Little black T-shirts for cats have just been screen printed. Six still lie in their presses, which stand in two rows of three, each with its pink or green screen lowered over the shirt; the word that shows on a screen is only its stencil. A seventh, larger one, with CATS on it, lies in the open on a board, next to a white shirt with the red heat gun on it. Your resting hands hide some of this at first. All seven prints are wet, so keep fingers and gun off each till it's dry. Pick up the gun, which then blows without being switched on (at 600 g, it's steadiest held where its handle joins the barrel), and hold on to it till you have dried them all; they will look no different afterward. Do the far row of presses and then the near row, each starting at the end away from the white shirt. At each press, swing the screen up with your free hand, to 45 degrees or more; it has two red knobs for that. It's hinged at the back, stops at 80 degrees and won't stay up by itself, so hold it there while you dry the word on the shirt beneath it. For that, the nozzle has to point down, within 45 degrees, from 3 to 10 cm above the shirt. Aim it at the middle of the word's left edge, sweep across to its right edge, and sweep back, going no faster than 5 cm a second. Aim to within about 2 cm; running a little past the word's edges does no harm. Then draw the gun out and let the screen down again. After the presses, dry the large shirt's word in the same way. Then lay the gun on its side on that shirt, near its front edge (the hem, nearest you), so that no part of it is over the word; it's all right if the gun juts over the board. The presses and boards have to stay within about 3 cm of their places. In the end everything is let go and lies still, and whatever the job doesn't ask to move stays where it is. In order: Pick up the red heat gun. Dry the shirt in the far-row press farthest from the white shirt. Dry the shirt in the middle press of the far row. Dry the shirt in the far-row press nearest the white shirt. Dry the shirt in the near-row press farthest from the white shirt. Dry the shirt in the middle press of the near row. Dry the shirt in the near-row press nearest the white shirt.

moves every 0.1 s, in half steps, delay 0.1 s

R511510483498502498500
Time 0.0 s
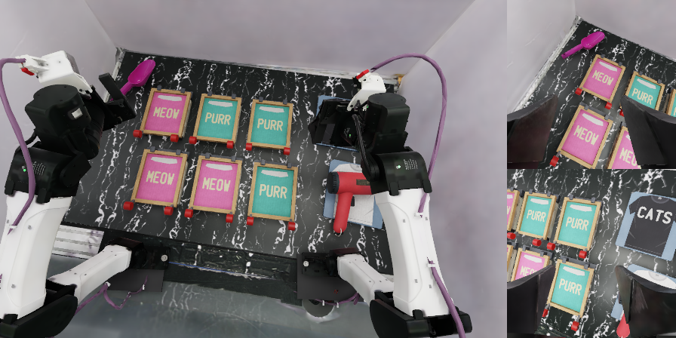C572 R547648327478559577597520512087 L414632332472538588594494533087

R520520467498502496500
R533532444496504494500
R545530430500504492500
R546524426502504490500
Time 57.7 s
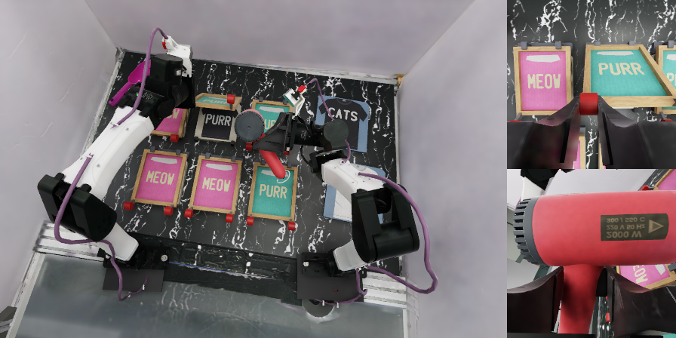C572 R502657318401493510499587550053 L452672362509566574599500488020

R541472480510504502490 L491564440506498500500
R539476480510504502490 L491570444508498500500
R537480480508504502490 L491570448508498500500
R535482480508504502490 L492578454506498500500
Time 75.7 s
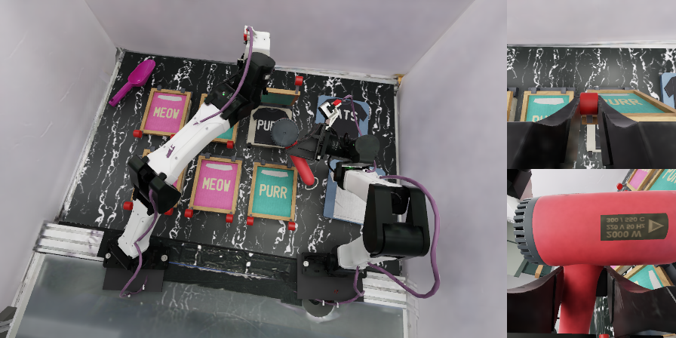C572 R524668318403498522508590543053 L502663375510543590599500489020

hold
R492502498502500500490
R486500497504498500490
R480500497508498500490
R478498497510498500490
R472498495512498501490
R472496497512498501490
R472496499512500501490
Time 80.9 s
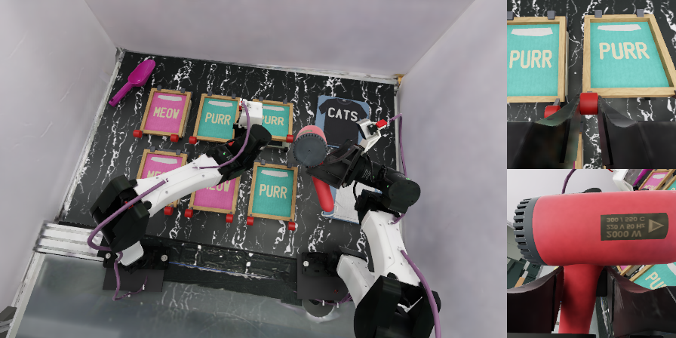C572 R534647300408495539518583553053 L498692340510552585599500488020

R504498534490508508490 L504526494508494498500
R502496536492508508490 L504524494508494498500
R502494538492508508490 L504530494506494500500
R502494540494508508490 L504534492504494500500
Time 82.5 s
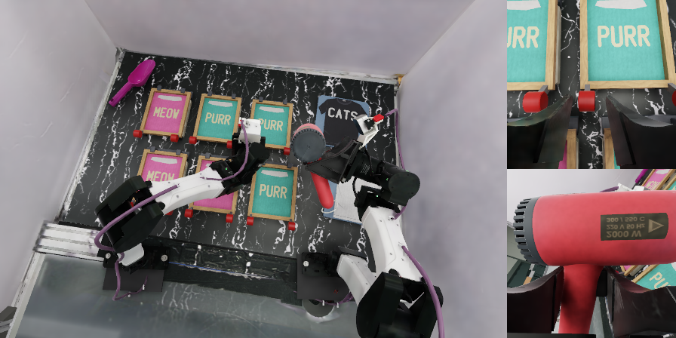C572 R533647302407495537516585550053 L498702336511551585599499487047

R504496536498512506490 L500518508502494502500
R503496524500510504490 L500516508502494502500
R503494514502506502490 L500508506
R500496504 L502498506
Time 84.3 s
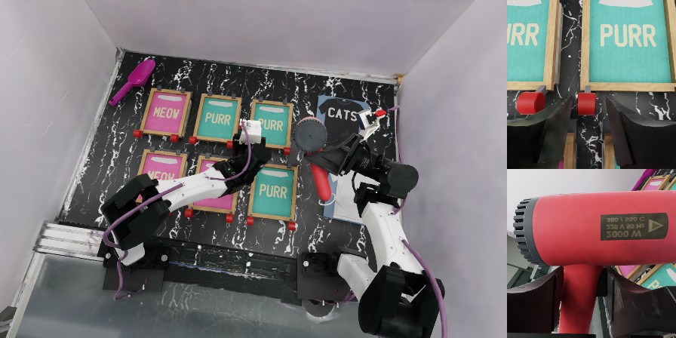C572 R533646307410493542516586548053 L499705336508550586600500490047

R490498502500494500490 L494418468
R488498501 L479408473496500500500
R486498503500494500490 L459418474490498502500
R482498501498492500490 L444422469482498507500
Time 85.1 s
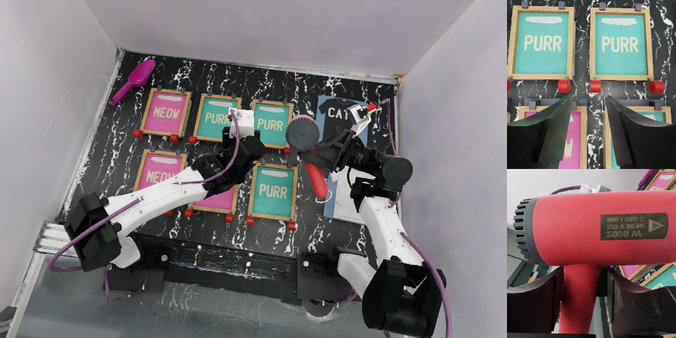C572 R529645307407493535512586550053 L492680329510553584599497490047

R476504497498492500490 L409526442473504511500
R474504495498492500490 L409534442473504511500
R468504492498490500490 L399538437471504511500
R474504495496492500490 L413530444474502509500
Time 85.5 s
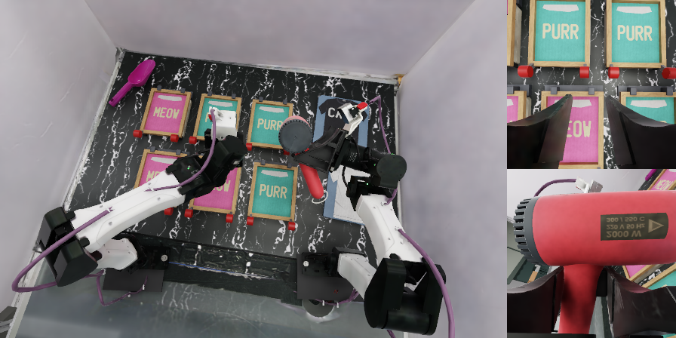C572 R525645306405493529509586551053 L481679323509560580600498490047

R474504497496494500490 L417526444474504507500
R472506497494492500490 L415530442474504507500
R466508496494490500490 L403540435470504509500
R472508497494494502490 L415538440475504511500
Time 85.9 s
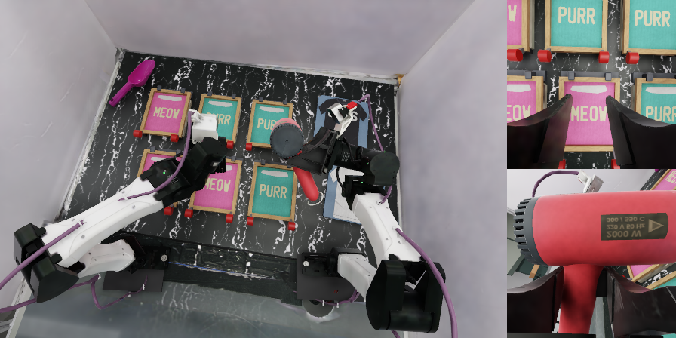C572 R521645304403493524507585552053 L472678319509564576600497491047

R472508497494494502490 L419534440474506509500
R472506495496494502490 L417540438473508511500
R466506492496492502490 L405546433469508512500
R470502493498494502490 L417542440473508511500
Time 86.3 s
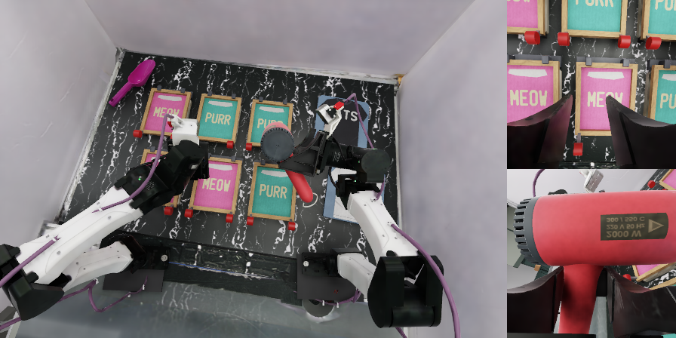C572 R515646302401494516503586550053 L459678313508570571600496493047

R470500495498496502490 L421540436473510511500
R470500495500496502490 L421544434471510511500
R466502496498494502490 L410550428469510512500
R470504497 L423546436470510509500
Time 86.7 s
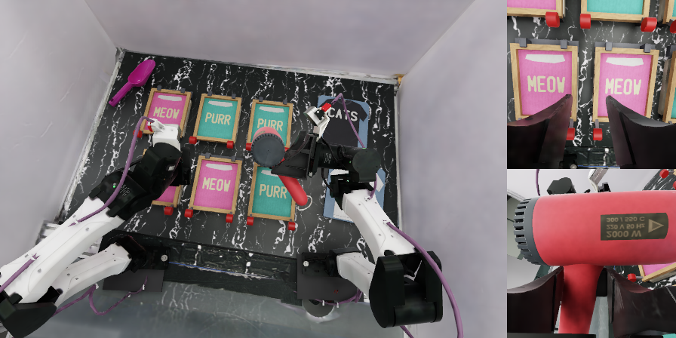C572 R510647298401494508499586551053 L447679307507574566600497493047

R470506497496496500490 L427546433470512509500
R470504497498498500490 L427550431468512510500
R466504496498496500490 L416556426466512510500
R470506497496498500490 L431552433468512508500
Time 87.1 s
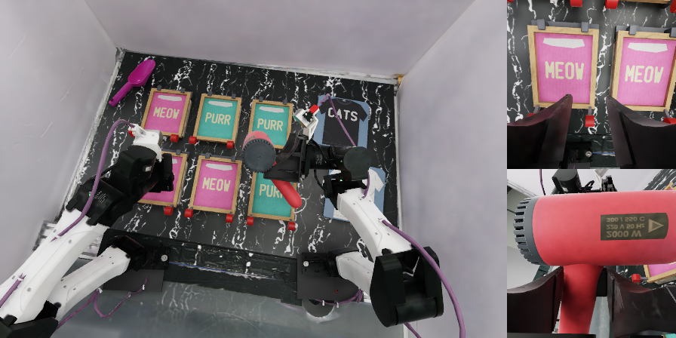C572 R506647296400494502496586551053 L435680302505579561600498494047

R470508497494498500490 L435550431468514506500
R470510497494498500490 L437554431468516506500
R466508496494496500490 L426560425466514506500
R472506497 L443554433470516503500
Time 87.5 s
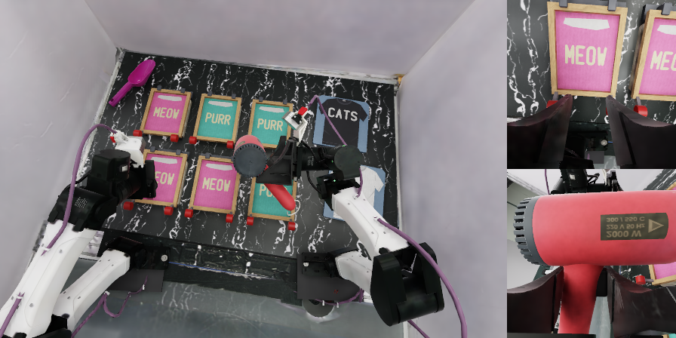C572 R501648293400494496493586550053 L423683296501583555600501496047

R472506497496498500490 L451558434470518501500
R474506495498498500490 L453566436468520500500
R470506495498498500490 L445574435466518498500
R474506495498498500490 L459566442470518495500
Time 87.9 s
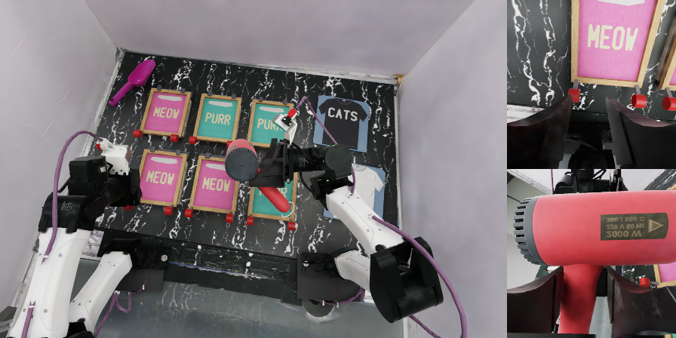C572 R497649291401494492491587549053 L411688291498588548600504498047

R478506497 L482566455474520493500
R482504501498502500490 L500568466478522493500
R486504503 L509570472480518491500
R486504505 L507564478484512491500
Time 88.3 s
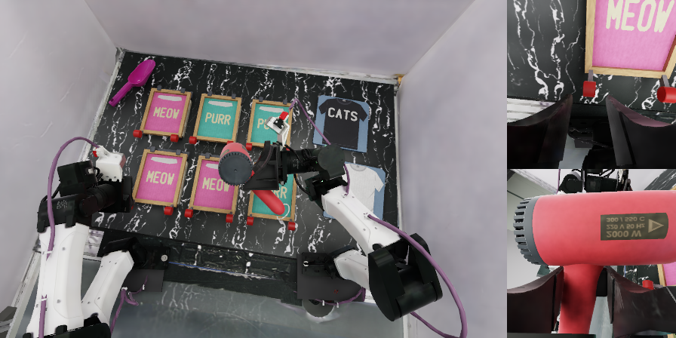C572 R494649290401494489490587548053 L405694286498592540600505494047

R488504505498502500490 L505554486488510491500
R490502504 L507546488490508492500
R490502502 L507544488492508492500
R492500500 L509542486492506492500
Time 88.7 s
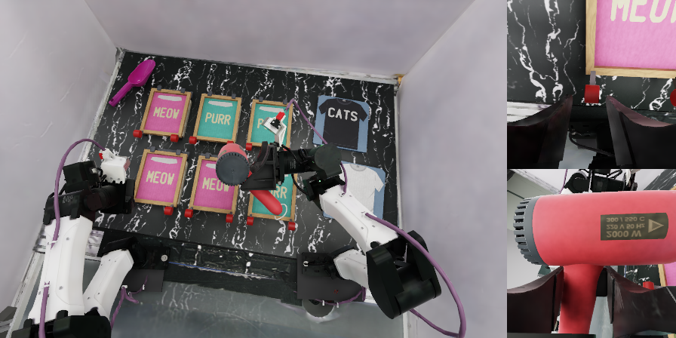C572 R493650290401494488490587548053 L403700285499594535600505492047

R492500500 L509542484490506490500
R492500500 L509542484490506490500
R494500502 L509536484490504490500
R494500502 L513532483492504490500
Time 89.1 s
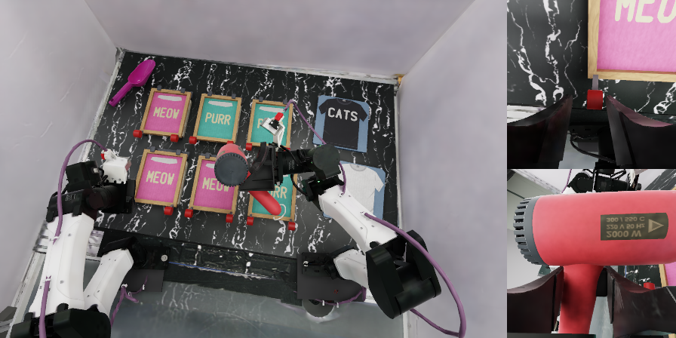C572 R492650289401494488489587548053 L402703285498594534600505491047

R496500502 L515526483494506490500
R496500502 L515526481492506490500
L517526479492506490500
L517526479492504490500
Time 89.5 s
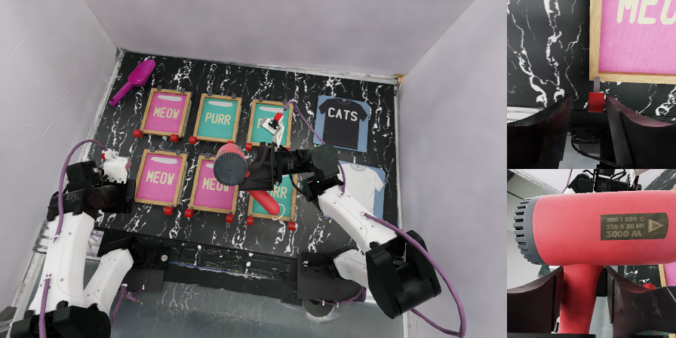C572 R492650290401494489490587547053 L402703286498594534599505491047

L515522481492504490500
R502496498 L511512487496502492500
R502496496 L506504494
R502496496 L504502496
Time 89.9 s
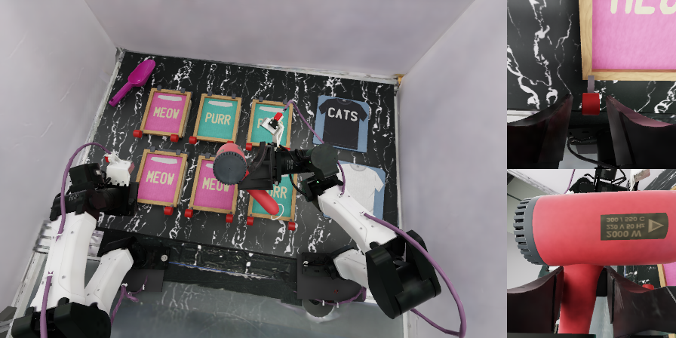C572 R491651290401494490491588547053 L404706284502595531599501489047

R502496496 L502500496
R502496496 L502500496
R502496496 L500500496
R502496496 L500500496
R502496496 L500500496
R502496496
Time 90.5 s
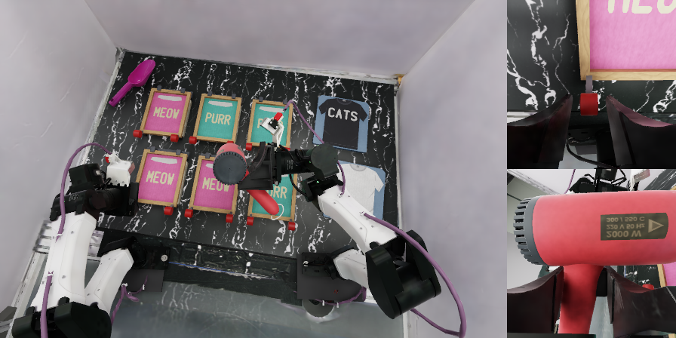C572 R491651290401494490491588547053 L404706284503595531599500489047

R502496496
hold
hold
hold
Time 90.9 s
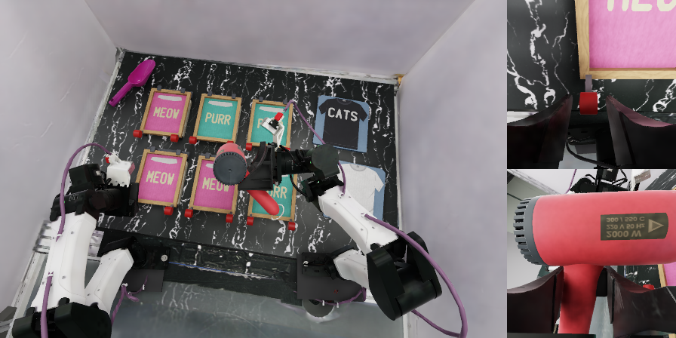C572 R491650290401494490490587548053 L404706283504595531599500489047

hold
hold
L500500500500500502470
L500500500500500502470
L500500500500500502478
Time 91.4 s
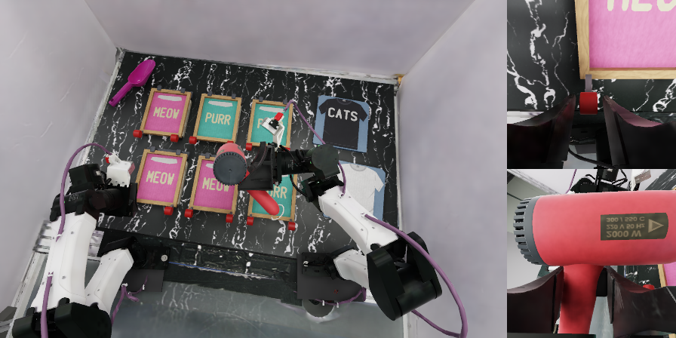C572 R491650290401494490490587548053 L404706283503595531599500489029

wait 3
R490504496500496500490 L500482504504500500500
R478508495500494500490 L500466506506500498500
R468510492498492500490 L501438518512500497500
R460514494498492500490 L503412528518500497500
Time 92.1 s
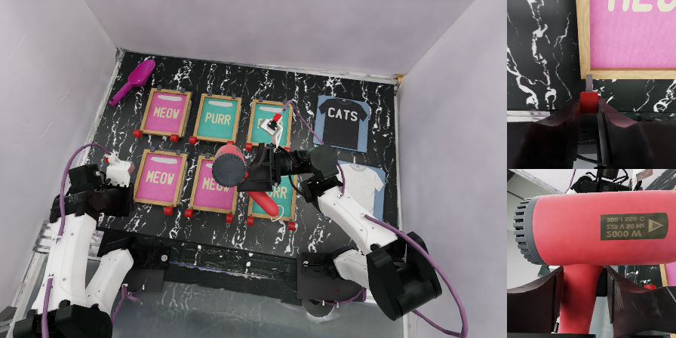C572 R490650288401494488489587547053 L404705283503595532599501489020

R458516502498494498490 L506394536522500497500
R469516512 L505416530518500497500
R467516512500500500490 L506420538520500497500
R463520512498502498490 L504420546520500497500
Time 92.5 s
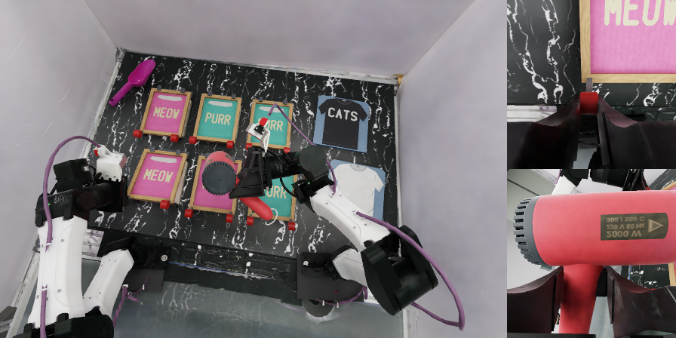C572 R486651285402495481486587547053 L404694287504592539599501489020

R454524508496500498490 L507406556524498497500
R462520510 L504422548520500497500
R460520510496502498490 L507424558522500497500
R458522510496502498490 L507426564522500497500
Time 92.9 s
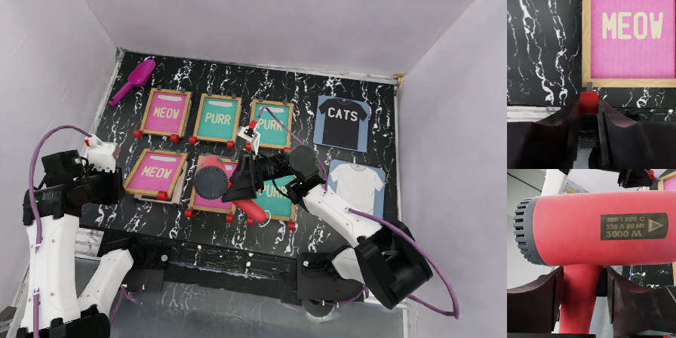C572 R481652283403495477484587546053 L405685292504589545599501489020

R450524506498500498490 L508412580526500497500
R458522506 L507426570526500497500
R458522504498500498490 L508428580528500495500
R454522502498500498490 L508430588530500495500
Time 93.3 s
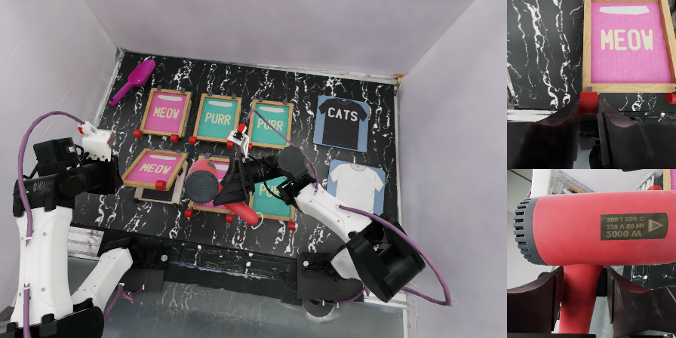C572 R476654281404495473483588545053 L406678298505587549599501489020

R446524501498498498490 L511418608536500494500
R456524502 L511430596534500496500
R454524500500500498490 L511436604536500496500
R450522498502500500490 L511442612536500496500
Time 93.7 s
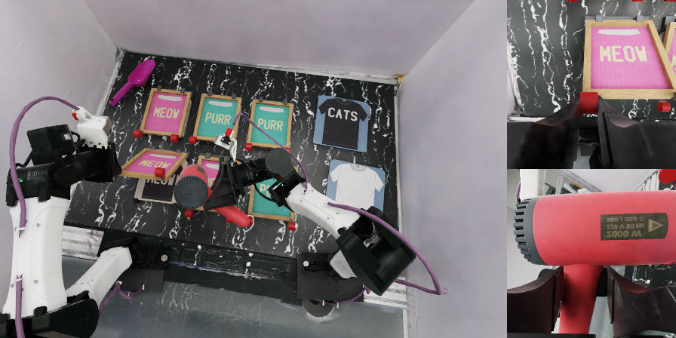C572 R471656278405495470482588544053 L406672305505584554599500489020

R438522497502498500490 L512440626538500494500
R450522498 L511448606532500494500
R442526493500498500490 L511458598530500497500
R431526491502498500490 L508472588524500497507
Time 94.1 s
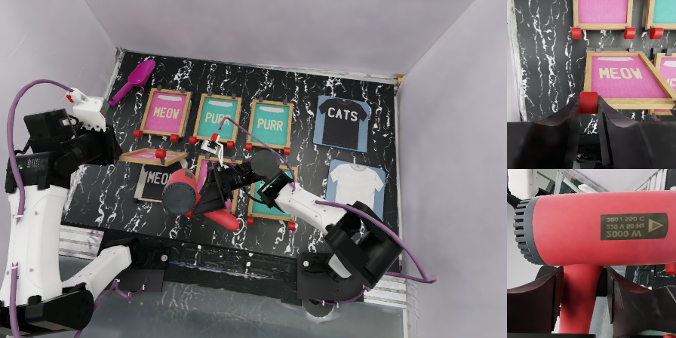C572 R463658275406495465479588544053 L408665318506576565599501490020

R434522495 L505478572518500497500
R423522488506498504490 L505484554512500497500
R423524484506498504490 L502490536508500498500
R430520493506500504490 L501494522
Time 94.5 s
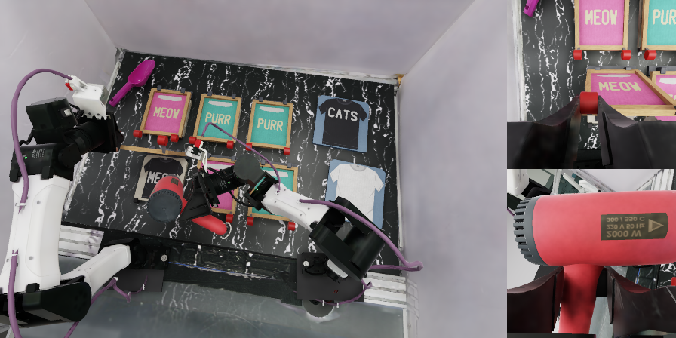C572 R456660272408495462478587544053 L409663325507571570599501489020

R432522493504500504490 L501494520
R440520493504500504490 L499494518
R442518497504502504490 L499494518
R448516497504502504490 L499494516
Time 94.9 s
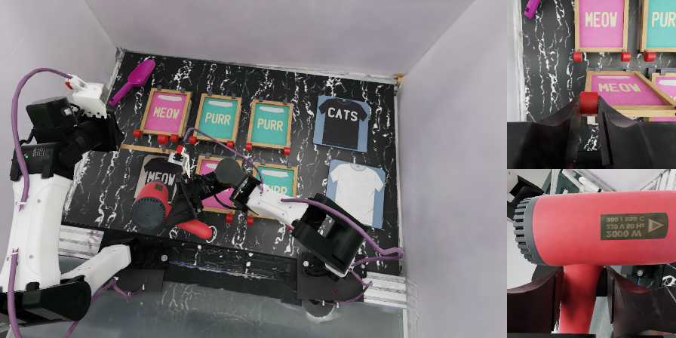C572 R445662268409495458475586544053 L409663327507571570599500489020

R458514498504502504490 L501496512
R464512500 L500496506
R468512504
R470512503504502504490 L498498498
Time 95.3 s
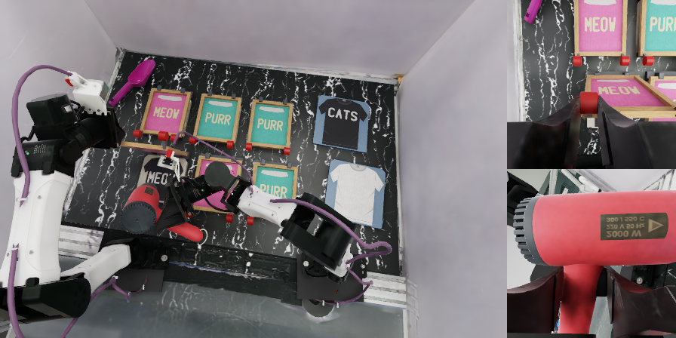C572 R440664266410494457473585545053 L409663329508570571599500489020

R472512501
R472512501
R474512501
R478508503
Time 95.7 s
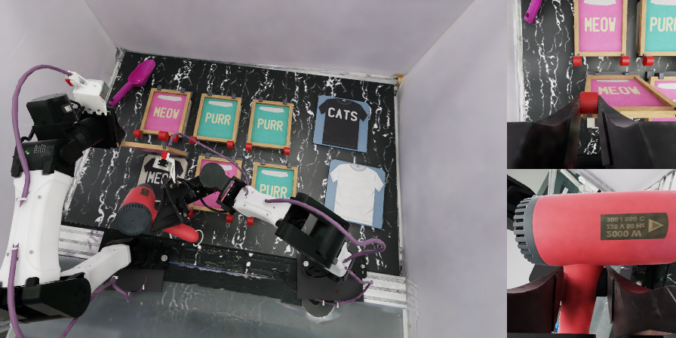C572 R437664266410494457473585545053 L409663329508570571599500489020

R482508505
R486506507
R488506507
R488506507
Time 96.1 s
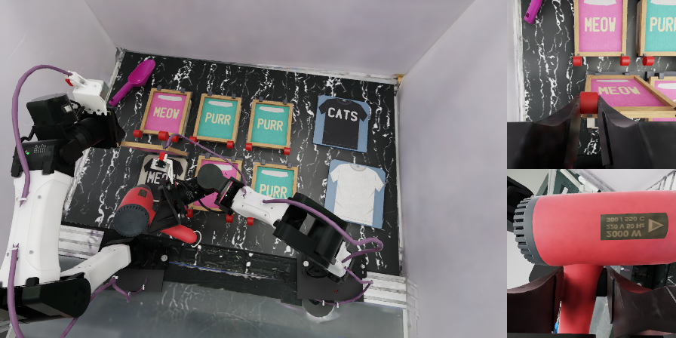C572 R436665265410494457472585545053 L409663329508570571599500489020

R488506507
R490506506
R494506504
hold
hold
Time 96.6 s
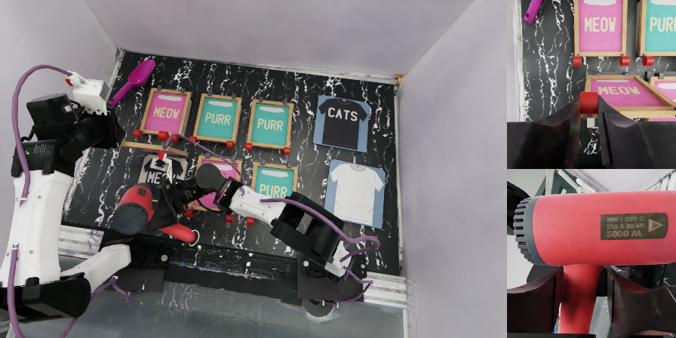C572 R435666266409494458473585546053 L409663329508570571599500489020

R500494498
R502494498
R502494498
R502494498
R502496500
R502496500
R502496500
R502496500
R502496500
R506496506500498500490 L500500500
R513498511500496498490 L500502500
R517498515498496496490
R521500517496494496490
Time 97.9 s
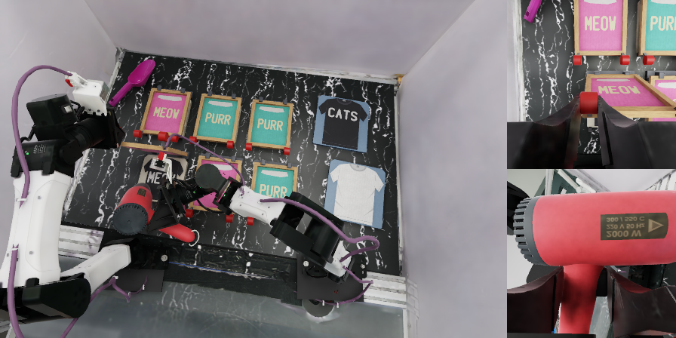C572 R435666266410494458473585546053 L409663328508570571599500489020

R523500523496496494490
R525502525494496492490
R525502523494494492490
R527502519492492490490
